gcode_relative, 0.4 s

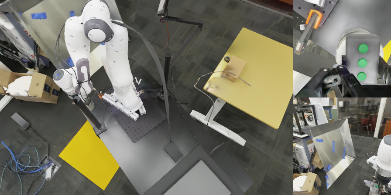R 128 247 105, -1 -11 -99, -58 81 -8, 51. Camera -615 259 1280, 37 -28 -89, -63 -78 -1

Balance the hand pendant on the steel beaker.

G91 G1 X0.0 Y0.3 Z0.4 A0.2 B0.0 C0.0 S71.9
